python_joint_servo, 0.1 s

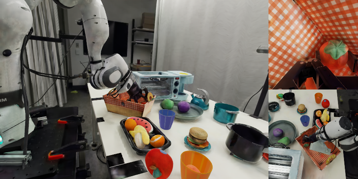R joints 50 45 -22 -134 14 207 115, 560 194 41, 57 -1 -82, 82 -2 57, 51. Camera 216 -486 349, 36 89 -27, 93 -36 5
arm.servo_j([0.866, 0.788, -0.384, -2.347, 0.239, 3.606, 2.015])
arm.gripper.move(0.051)

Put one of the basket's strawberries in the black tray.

arm.servo_j([0.870, 0.792, -0.385, -2.344, 0.242, 3.606, 2.017])
arm.gripper.move(0.009)
